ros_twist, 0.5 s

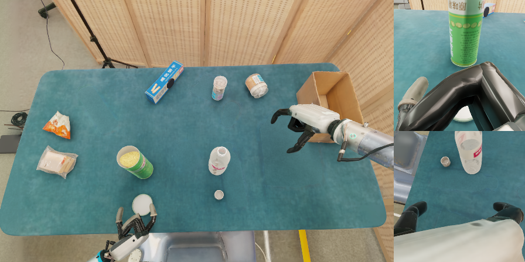R 434 -248 234, -29 53 -79, 95 27 -17, 90, tips -1 79 136, -7 153 141, -18 81 92, -32 81 77, -46 84 65. L 242 194 66, 91 10 -39, 11 -99 1, 85, tips 9 74 136, 21 151 147, 26 73 91, 37 79 72, 53 79 64. Camera 221 -15 798, 37 2 -93, 1 -100 -1

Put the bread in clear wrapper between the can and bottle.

right_twist: {linear: {x: 0.000, y: 0.000, z: 0.000}, angular: {x: 0.00, y: 0.00, z: 0.00}}
right_gripper: {position: 0.096}
right_thumb: {thumb_x: 0.000, thumb_y: 0.000, thumb_z: 0.000}
right_index: {index_x: 0.000, index_y: 0.000, index_z: 0.000}
right_middle: {middle_x: 0.000, middle_y: 0.000, middle_z: 0.000}
right_ring: {ring_x: 0.000, ring_y: 0.000, ring_z: 0.000}
right_little: {little_x: 0.000, little_y: 0.000, little_z: 0.000}
left_twist: {linear: {x: 0.100, y: 0.201, z: 0.033}, angular: {x: -0.39, y: 0.72, z: 0.37}}
left_gripper: {position: 0.096}
left_thumb: {thumb_x: 0.000, thumb_y: -0.004, thumb_z: 0.002}
left_index: {index_x: -0.001, index_y: 0.004, index_z: -0.001}
left_middle: {middle_x: 0.000, middle_y: 0.000, middle_z: 0.000}
left_ring: {ring_x: 0.000, ring_y: 0.000, ring_z: 0.000}
left_little: {little_x: 0.000, little_y: 0.000, little_z: 0.000}
